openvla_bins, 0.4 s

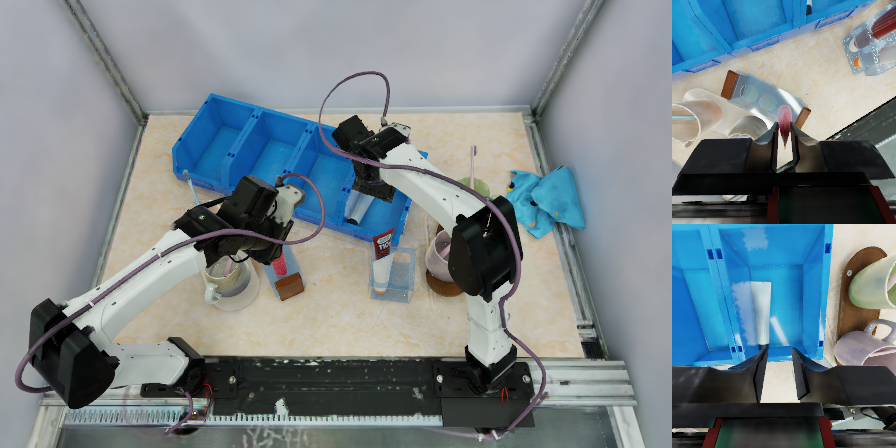R 95 -74 982, 25 0 97, 91 34 -23, 40. L -127 52 903, 35 3 94, 80 51 -31, 18. Camera 964, -3 -49 -87

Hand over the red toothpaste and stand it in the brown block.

128 128 128 128 128 128 117 128 133 136 128 126 129 0
